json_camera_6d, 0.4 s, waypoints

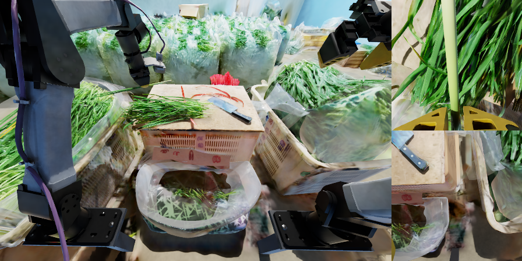R 356 -160 322, -1 31 95, 100 3 0, 93. L -214 -196 572, 3 55 84, 37 77 -52, 7. Camera 801, 1 -72 -69
{"right": {"position": [0.356, -0.160, 0.322], "rotation": [0.028, -0.952, 0.306, 1.000, 0.030, 0.000], "gripper": 0.093}, "left": {"position": [-0.214, -0.196, 0.572], "rotation": [0.930, -0.323, 0.177, 0.367, 0.772, -0.519], "gripper": 0.007}}

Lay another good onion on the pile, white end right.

{"right": {"position": [0.356, -0.160, 0.322], "rotation": [0.028, -0.951, 0.307, 1.000, 0.030, 0.001], "gripper": 0.093}, "left": {"position": [-0.143, -0.184, 0.615], "rotation": [0.993, -0.113, 0.015, 0.102, 0.825, -0.556], "gripper": 0.004}}
